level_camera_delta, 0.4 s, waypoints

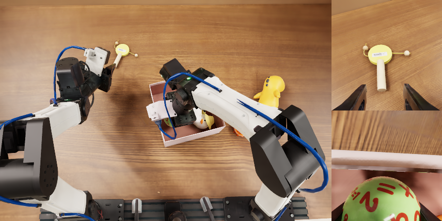R 30 742 219, -22 97 -6, -30 -1 95, 56. L -187 702 386, 33 48 81, 91 6 -40, 38. Camera 785, 1 95 31, 100 -1 0

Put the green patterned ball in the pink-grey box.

R493509493497500502459 L489515495496491495501
